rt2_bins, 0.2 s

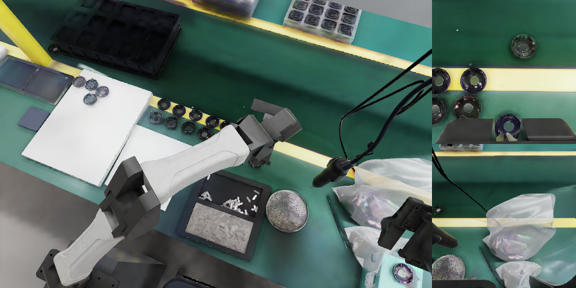R 340 -303 227, 74 1 -67, 1 -100 0, 73. L 450 7 42, 46 1 -89, 2 -100 0, 3. Camera 151 -3 762, 38 16 -91, 38 -93 0

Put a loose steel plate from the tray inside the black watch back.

0 128 128 128 128 128 128 1 128 128 124 128 127 126 255
